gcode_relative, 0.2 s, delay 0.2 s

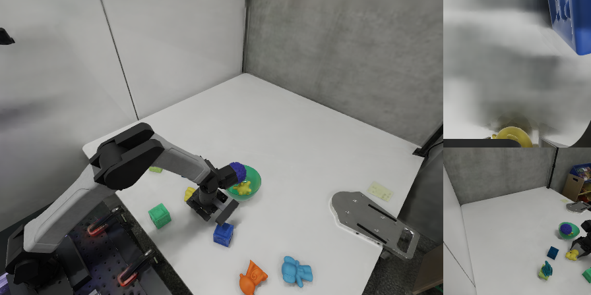R 448 -29 23, 10 21 -97, -99 -8 -12, 61. Camera 168 -418 741, 52 50 -69, 70 -71 1

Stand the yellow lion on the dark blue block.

G91 G1 X0.0 Y0.3 Z0.1 A0.0 B0.0 C0.0 S60.5
